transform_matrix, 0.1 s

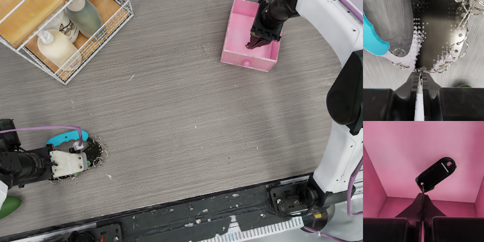R 445 -260 47, 15 8 -98, -49 -86 -15, 2. L 222 379 57, 4 0 -100, -100 0 -4, 2. Camera 149 21 745, 16 -4 -99, -21 -98 1
right matrix: 0.859 -0.488 0.153 0.445 -0.503 -0.860 0.083 -0.260 0.091 -0.148 -0.985 0.047; gripper: 0.002
left matrix: 0.001 -0.999 0.044 0.222 -1.000 -0.001 0.000 0.379 0.000 -0.044 -0.999 0.057; gripper: 0.002

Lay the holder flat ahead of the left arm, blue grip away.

right matrix: 0.860 -0.487 0.150 0.445 -0.502 -0.861 0.084 -0.260 0.088 -0.147 -0.985 0.045; gripper: 0.000
left matrix: -0.007 -1.000 -0.016 0.208 -1.000 0.007 -0.002 0.380 0.002 0.016 -1.000 0.042; gripper: 0.000
